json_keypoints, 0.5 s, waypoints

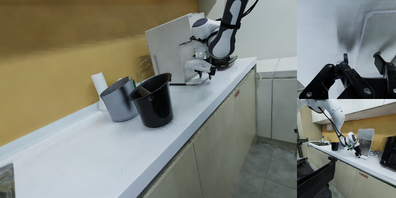R 607 -380 414, 24 -48 -85, 97 1 26, 55. Camera 190 458 656, 72 -61 -31, -69 -68 -25
{"arm": {"points": [579.1, -323.0, 515.3, 571.3, -380.9, 404.0, 643.6, -379.8, 423.5]}}

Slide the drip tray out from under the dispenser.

{"arm": {"points": [585.6, -325.2, 507.2, 578.6, -384.7, 396.8, 650.2, -383.9, 416.8]}}
